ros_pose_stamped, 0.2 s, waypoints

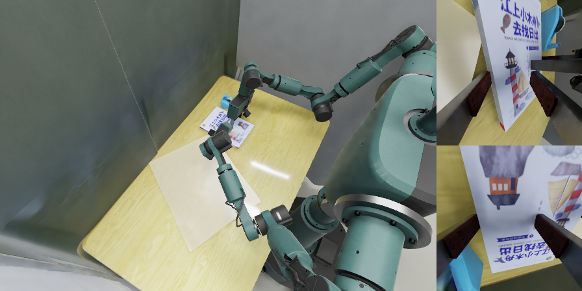R 502 -174 28, 7 20 -98, 3 98 20, 64. L 500 -66 37, 13 -69 -71, -16 -72 67, 45. Camera 210 464 967, 27 -44 -86, -86 -51 0
right_pose: {position: {x: 0.5018, y: -0.1739, z: 0.0279}, orientation: {x: 0.018, y: 0.994, z: 0.101, w: 0.033}}
right_gripper: {position: 0.0641}
left_pose: {position: {x: 0.5004, y: -0.0661, z: 0.0374}, orientation: {x: 0.923, y: -0.050, z: 0.091, w: 0.370}}
left_gripper: {position: 0.0454}

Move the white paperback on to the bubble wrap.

right_pose: {position: {x: 0.4986, y: -0.1577, z: 0.0467}, orientation: {x: 0.015, y: 0.993, z: 0.107, w: 0.037}}
right_gripper: {position: 0.0621}
left_pose: {position: {x: 0.4962, y: -0.0574, z: 0.0566}, orientation: {x: 0.919, y: -0.050, z: 0.095, w: 0.379}}
left_gripper: {position: 0.0451}
